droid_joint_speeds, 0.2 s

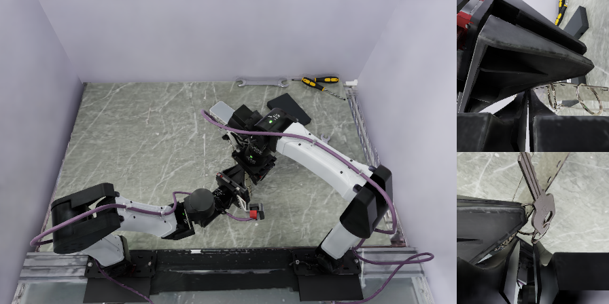R joints 46 94 90 -76 -1 2, 200 -91 187, 10 14 -99, 70 -71 -3, 15. L joints -71 88 30 58 -23 72, 224 -52 207, 66 -75 1, -23 -22 -95, 2. Camera -178 11 957, 52 -3 -86, -2 -100 2

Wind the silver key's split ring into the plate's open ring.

[-0.02, -0.32, -0.39, 0.37, -0.02, 0.00, 0.81, 0.03, -0.09, 0.03, -0.14, 0.06, -0.72, 1.00]
